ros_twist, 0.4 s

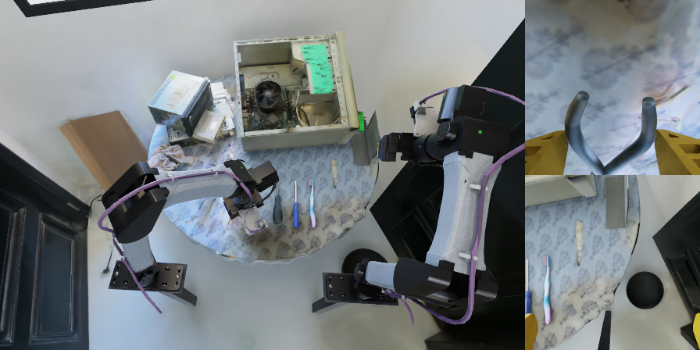R 275 -355 321, 49 -2 -87, -2 -100 1, 93. L 213 45 60, 13 0 -99, -48 88 -6, 53. Camera -136 -10 886, 50 0 -87, 5 -100 3

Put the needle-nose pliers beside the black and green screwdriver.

right_twist: {linear: {x: 0.000, y: 0.000, z: 0.000}, angular: {x: 0.00, y: 0.00, z: 0.00}}
right_gripper: {position: 0.093}
left_twist: {linear: {x: -0.013, y: -0.039, z: -0.034}, angular: {x: 0.07, y: -0.16, z: -0.66}}
left_gripper: {position: 0.012}
